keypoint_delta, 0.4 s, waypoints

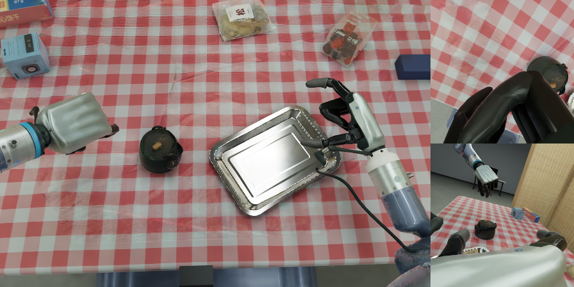R 179 675 388, -99 6 13, 11 -28 95, 94, tips 1 76 138, -9 158 143, -16 91 88, -32 91 75, -50 89 66. L -221 715 351, 1 100 1, 85 -1 52, 26, tips 8 94 112, 28 119 139, 27 87 81, 43 82 71, 59 85 60. Camera 862, 1 90 44, 100 -1 0

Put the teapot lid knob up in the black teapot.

R500500500499501496500499504t500501500i500499500 L485497496506501504495501497t500500499i500499500
